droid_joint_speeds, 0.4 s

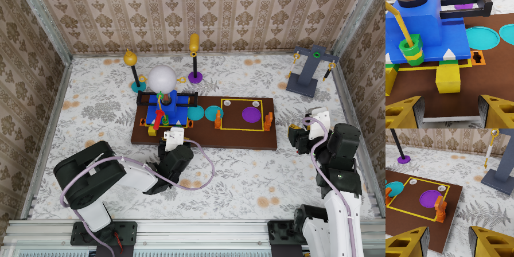R joints -12 35 30 -21 -24 -12, 265 -292 203, 88 22 -43, 24 -97 0, 35. L joints -54 98 29 32 -45 -25, 300 84 58, 90 -5 -42, -7 -100 -3, 48. Camera -171 2 959, 50 3 -87, 0 -100 -3

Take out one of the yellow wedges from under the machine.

[0.00, 0.00, 0.00, 0.00, 0.00, 0.00, 0.61, 0.10, 0.14, 0.07, 0.19, 0.08, 0.11, 0.48]
